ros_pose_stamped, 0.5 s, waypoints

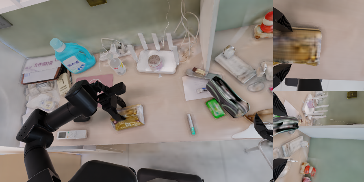R 375 -437 221, 89 38 -27, 40 -92 1, 94. L 370 158 65, -22 -33 -92, -93 -21 30, 75. Camera 160 -202 939, 34 31 -89, 11 -95 -29
right_pose: {position: {x: 0.3747, y: -0.4365, z: 0.2210}, orientation: {x: -0.779, y: -0.163, z: -0.594, w: 0.120}}
right_gripper: {position: 0.0944}
left_pose: {position: {x: 0.3695, y: 0.1585, z: 0.0648}, orientation: {x: 0.779, y: -0.594, z: 0.013, w: 0.201}}
left_gripper: {position: 0.0749}

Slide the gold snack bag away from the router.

left_pose: {position: {x: 0.3603, y: 0.1701, z: 0.0648}, orientation: {x: 0.772, y: -0.603, z: 0.015, w: 0.202}}
left_gripper: {position: 0.0584}
